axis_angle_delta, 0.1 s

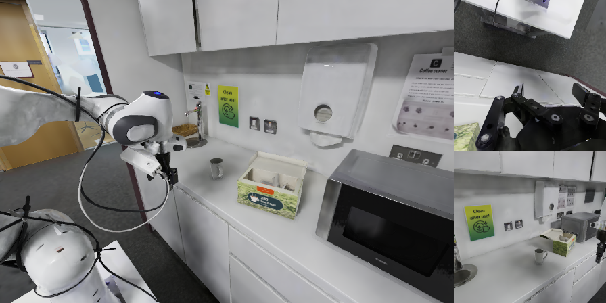R 312 58 178, -3 22 -98, -25 94 22, 88. Camera 54 -540 587, 65 63 -42, 68 -73 -3

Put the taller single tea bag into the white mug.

position: 2.1 -1.3 0.1; rotation: -0.86 0.01 -0.52 1.0
